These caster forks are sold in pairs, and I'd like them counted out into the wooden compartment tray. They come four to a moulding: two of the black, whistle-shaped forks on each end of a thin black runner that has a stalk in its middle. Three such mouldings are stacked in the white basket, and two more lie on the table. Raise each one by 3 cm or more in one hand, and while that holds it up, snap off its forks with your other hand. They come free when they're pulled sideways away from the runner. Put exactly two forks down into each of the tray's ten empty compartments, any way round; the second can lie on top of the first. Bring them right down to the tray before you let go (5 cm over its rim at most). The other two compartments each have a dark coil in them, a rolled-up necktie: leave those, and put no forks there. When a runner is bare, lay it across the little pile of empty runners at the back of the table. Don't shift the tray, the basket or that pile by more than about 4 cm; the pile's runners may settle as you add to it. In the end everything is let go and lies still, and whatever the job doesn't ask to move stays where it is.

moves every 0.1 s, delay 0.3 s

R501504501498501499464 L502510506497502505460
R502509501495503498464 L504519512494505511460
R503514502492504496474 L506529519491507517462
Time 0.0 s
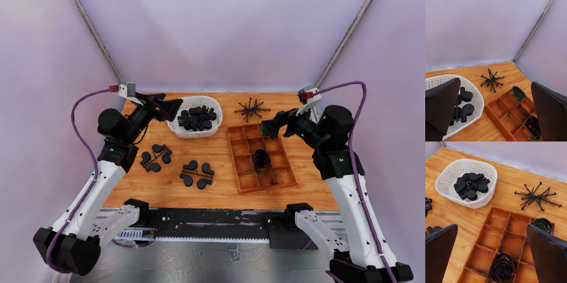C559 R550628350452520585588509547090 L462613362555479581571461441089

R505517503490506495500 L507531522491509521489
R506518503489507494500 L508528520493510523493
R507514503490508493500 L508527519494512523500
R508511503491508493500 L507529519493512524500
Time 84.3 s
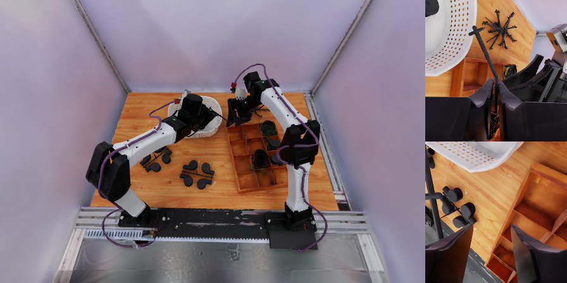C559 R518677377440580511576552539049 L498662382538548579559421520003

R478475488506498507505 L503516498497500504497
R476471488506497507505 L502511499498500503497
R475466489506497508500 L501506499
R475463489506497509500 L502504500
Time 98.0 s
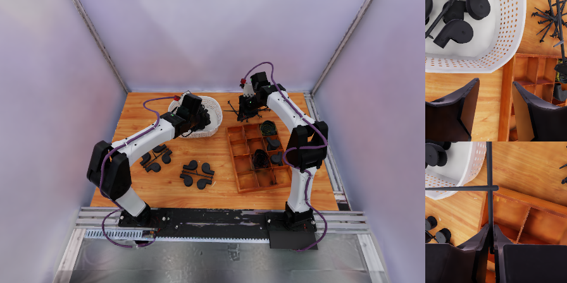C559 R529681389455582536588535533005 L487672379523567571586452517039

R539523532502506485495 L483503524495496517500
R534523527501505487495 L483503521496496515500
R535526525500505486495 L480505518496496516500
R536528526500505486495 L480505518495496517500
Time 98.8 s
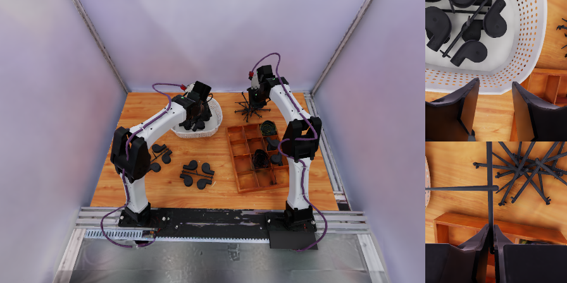C559 R546685407476585547596514524005 L485674390506576565594474523039

R516533510500501493495 L481501513497497514500
R513534510500501495495 L482501512497497512500
R513536508499501495495 L482502510497497511500
R513536507499501496495 L482501509498497510500
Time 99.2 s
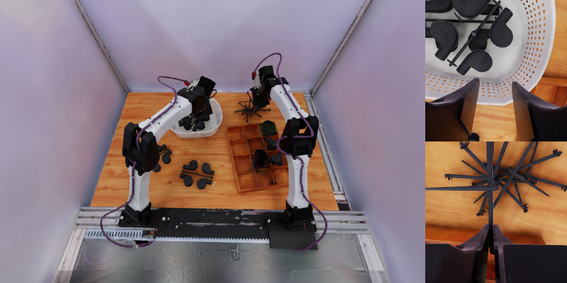C559 R552689412485586549598506520005 L484676394497578562596484525039

R513534506499501496495 L482500508498497509500
R512533506499501496495 L483499508499498509500
R512531506499501496495 L484499509499498509500
R511531506499500496495 L484500509499498509500
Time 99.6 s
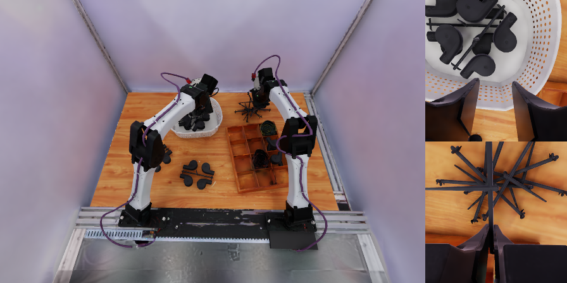C559 R554693413487586550598504519005 L484676396492580560596490526039

R511530504498500496495 L485500508499498508500
R510528503497500496495 L484500506499498507500
R510526502497500497495 L484499505500498506500
R509523501498500497495 L485497506501498505500
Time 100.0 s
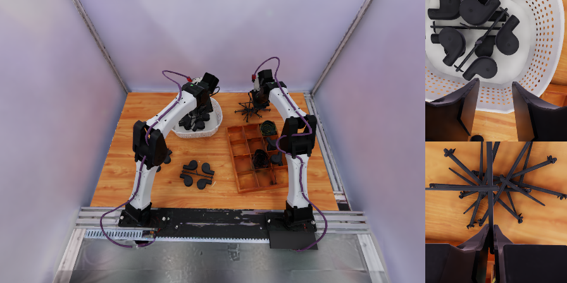C559 R554695414488585551598503519005 L483677397489580559596493526039

R509519502499500497495 L486497506501498505500
R509518502499500497495 L486497506501498505500
R508517501498500497495 L488497506501498504500
R506515500 L492498504501499503500
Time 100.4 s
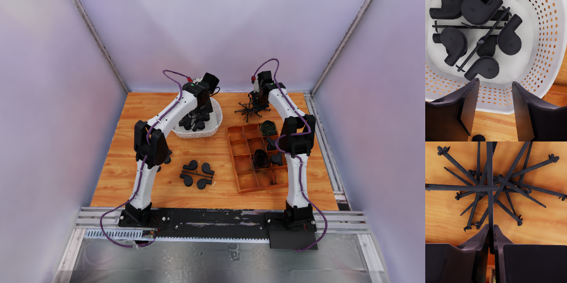C559 R555698415489586550598502519005 L483677397488581558596495526039

R503511498 L496501501
R500503499 L500502499
R499498500 L502502499
R498496501 L502502499
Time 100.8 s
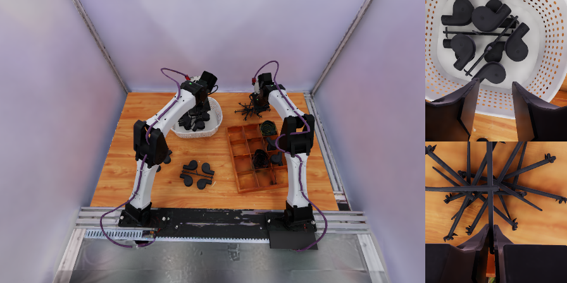C559 R557702415491587549598500518005 L479676399484580559596498528039

R498496501 L502502499
R498496501 L502501499
R498496501 L502501499
R498496501 L502500499
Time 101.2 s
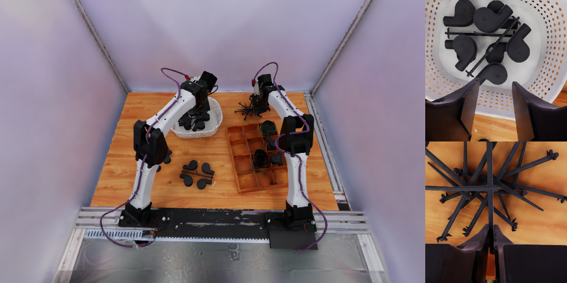C559 R557703415491587548598499519005 L479676399484579559596499528039

R498496501 L502501499
R498496501 L502501499
R499496501 L502500499
R499496501
R499496501
R499496501
R499497500
R499498500
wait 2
R500504499 L496508507500496499494
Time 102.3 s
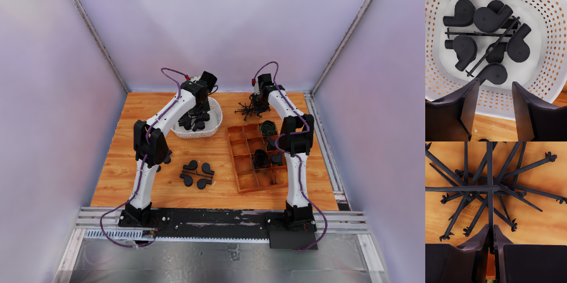C559 R557703415491587549598499519005 L479676399484579559596499528039

R500509499 L492516514500491499494
R500509499500500501515 L488526522501487499495
R500509499500500501515 L483531529502483498500
R500508498500500500514 L481523526503484499500
R499507498 L484522524505486498500
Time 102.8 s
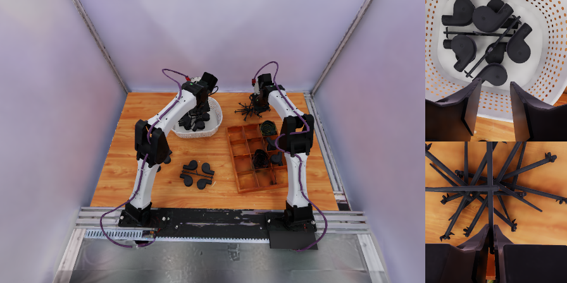C559 R557702415491587549598499519005 L479679400483580557596500529034

R499506497 L489523520506489498500
R500506497 L494520517507492498500
R500488497 L495517513505493499500
R500468499 L494510511504495499500
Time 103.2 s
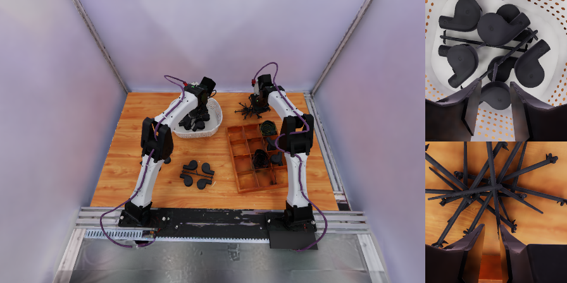C559 R557704415491587549598499519019 L475690405476582553592501540034

R500466500 L494503511504495499500
R501456492 L494499510504496499500
R503457481 L493499509504496499500
R504455473 L493499508504496499500
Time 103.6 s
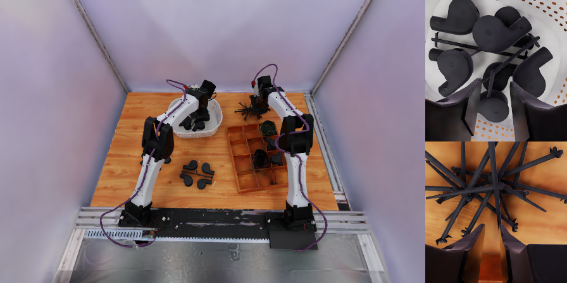C559 R557704415491587548598499519019 L476695406475581553591500542034

R504460477 L494499507503496500500
R504467477 L495499504502497500500
R503479476 L498498502
R504488473496500500500
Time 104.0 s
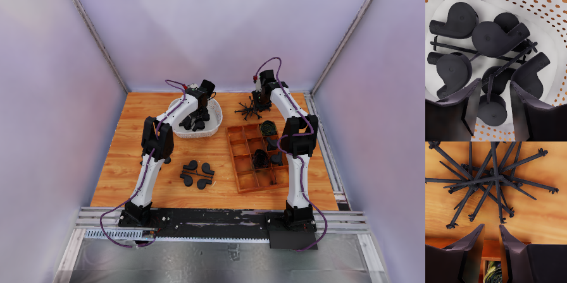C559 R558693412491586550598499518019 L475695408475580555590498544034

R504487477497500500500
R503485481
R503484484
R503485485
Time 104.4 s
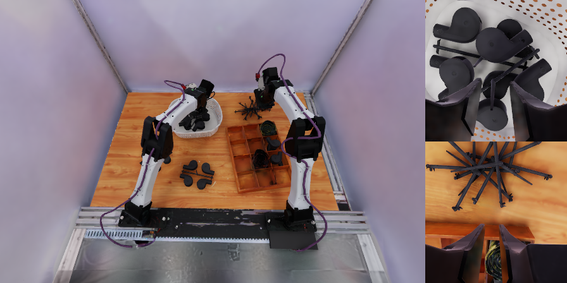C559 R558688407491586550598499518019 L474695409474579555589497546034

R503486485
R503488485
R503488486
R503490488
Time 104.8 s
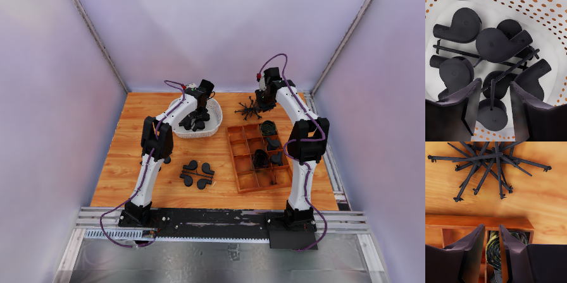C559 R559685404491586550598499518019 L474695409474579555589497546034

R502491491
R502493492
R502493493
R502493493
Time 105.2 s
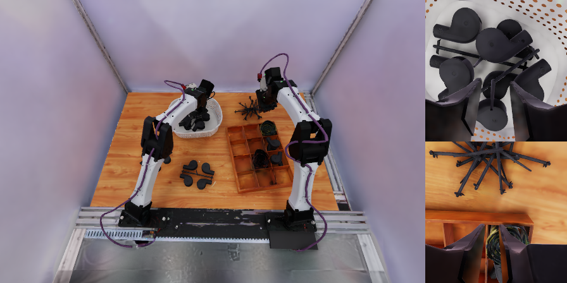C559 R559684402491586550598499518019 L474695409474579555589497546034

R502493493
R502493494
R502494495
R501497497
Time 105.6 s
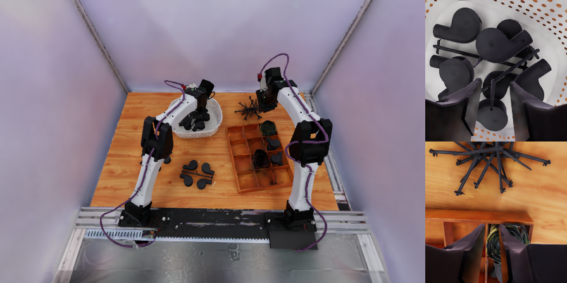C559 R559684402491586550598499518019 L474695409474579555589497546034

hold
R501503500
R501504500
R501504500
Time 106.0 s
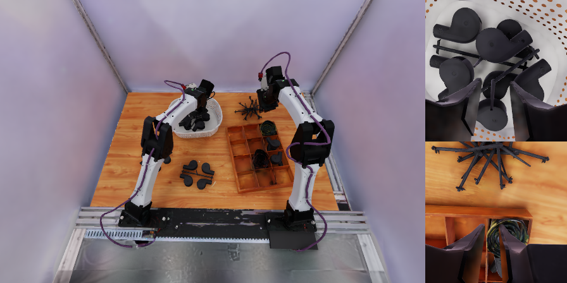C559 R559681401491586550598499518019 L474695409474579555589497546034

R500504500
R500503500
R500502501
R500501502
